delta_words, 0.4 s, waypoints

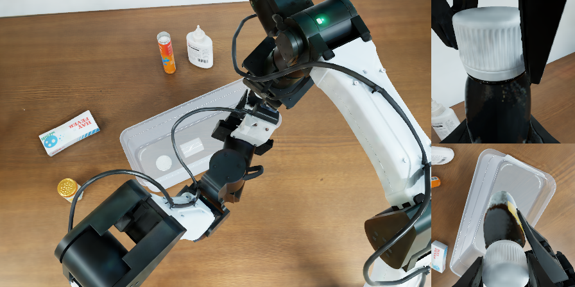R 75 648 355, -18 96 21, 73 28 -63, 31. L 64 712 368, 29 -1 96, 92 26 -28, 34. Camera 894, -1 93 37, 100 1 0

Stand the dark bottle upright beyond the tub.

R left 3 up 4 tipaway 6 ccw 31 tipright 7 close 14 L left 4 down 3 away 5 tipleft 1 close 13
